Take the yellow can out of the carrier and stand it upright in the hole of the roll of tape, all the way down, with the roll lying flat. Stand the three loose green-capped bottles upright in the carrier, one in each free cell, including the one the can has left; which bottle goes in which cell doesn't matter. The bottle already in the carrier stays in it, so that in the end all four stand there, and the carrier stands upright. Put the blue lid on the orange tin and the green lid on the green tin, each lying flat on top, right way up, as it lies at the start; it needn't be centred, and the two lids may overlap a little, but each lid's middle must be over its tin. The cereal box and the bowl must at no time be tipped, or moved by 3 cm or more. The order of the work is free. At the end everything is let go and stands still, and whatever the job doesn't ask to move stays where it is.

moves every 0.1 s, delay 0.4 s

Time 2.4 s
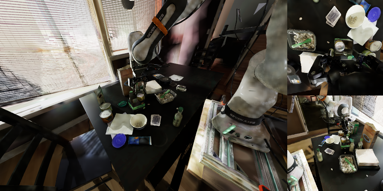C536 R489587387500600501411500453088e578458341

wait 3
R502507499500501500490
R503514499500502500490
R503524499500502500493
R501532499
R499530500
R498530501
R498527502
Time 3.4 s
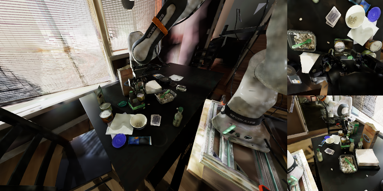C536 R490590386501600500411501455078e577458341

R498525502
R498519502
R498518502
R498516502
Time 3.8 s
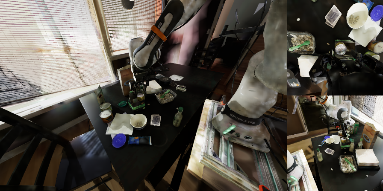C536 R490596386501600500411501455078e574460343

R498516502
R498516501
R498517501
R498517502
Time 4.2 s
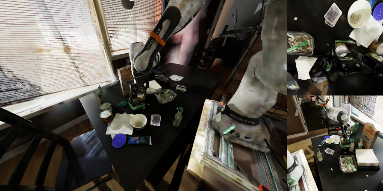C536 R490599386501600500410501455078e573461344

R498515502
R498512502
R498509502
R498507502
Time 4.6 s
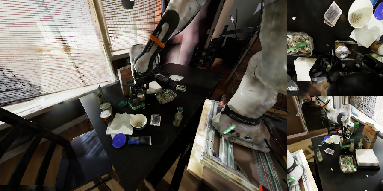C536 R490602386501600500410501455078e571462345

R498507502
R498507502
R499505502
R500503502
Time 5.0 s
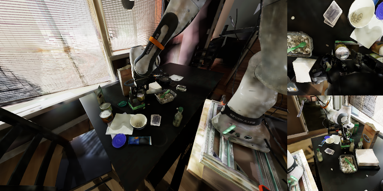C536 R490603386501600500410500456078e571463345

hold
hold
hold
hold
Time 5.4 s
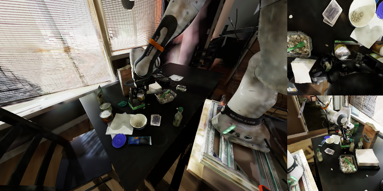C536 R490605386500600500411500455078e570464346

hold
hold
R500499500499500500460
R500499500499500500460
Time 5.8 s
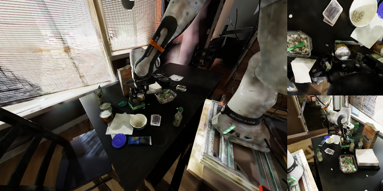C536 R490605387500600501411500455078e570464346

R500499500499500500460
R501499499499500500460
R501500499499500500460
R501500499499500500460
R501500499499500500460
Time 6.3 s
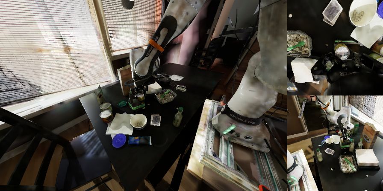C536 R490605387500600501411500455054e570464346

hold
hold
hold
hold
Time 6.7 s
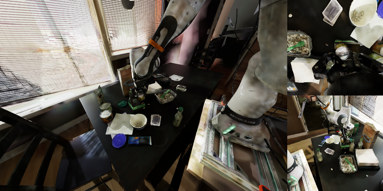C536 R490605387500600501411500455054e570464346

R501485499
R501470499
R501448499
R500428498
R500415498
R501410497
R502411497
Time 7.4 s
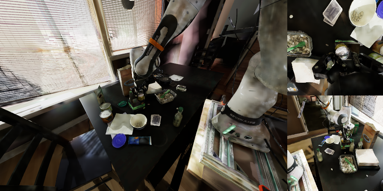C536 R490600387501600500410500456054e573461344

R504414497
R507418500
R509420502
R515439513
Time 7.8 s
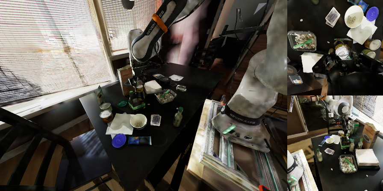C536 R489576387500600500410500456054e582455338

R520457523
R524479532
R526494538
R525502540
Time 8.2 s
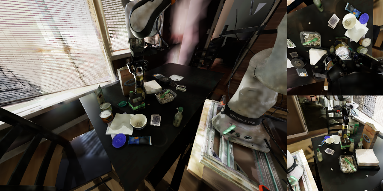C536 R491557388500600500410500456054e590451334

R525505539
R523507538
R522507538
R521507539
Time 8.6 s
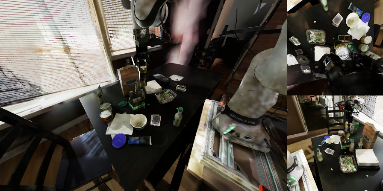C536 R499553399500600500410500456054e593450334

R519506541
R518506542
R516506544502499502490
R515506545502499502490
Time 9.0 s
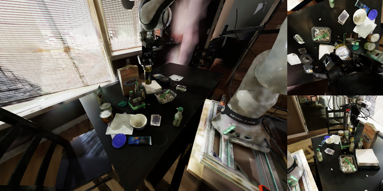C536 R509556411502600499410501456054e594451337

R514505546502499502490
R514505547502499502490
R514505548502499502490
R515506549502500502490
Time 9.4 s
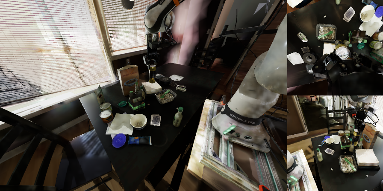C536 R518559422502600498410501456054e594452341

R515506549502500502490
R515506549502499502490
R515506549503499502490
R515506550503499502490
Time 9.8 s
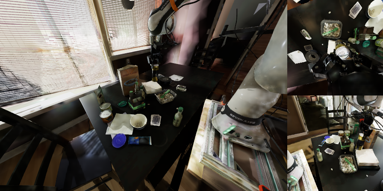C536 R526562435502600498410501456054e592454346

R515506550503499502490
R515506551503499502490
R516506551503499501490
R516506552
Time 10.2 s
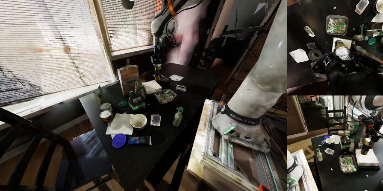C536 R533565445502600498410500456054e591456351

R516506552
R516506551
R517506551
R517506551
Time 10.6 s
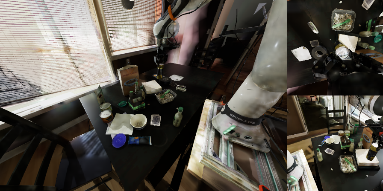C536 R541568457501600498410500456054e590459358

R518506550
R518506550
R519505549
R519505549
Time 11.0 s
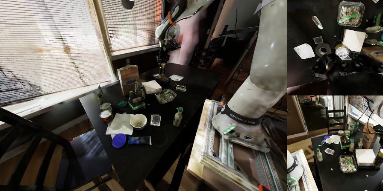C536 R548571470500600500410500456054e589464365

R519505549
R519505549
R519506549
R519506550
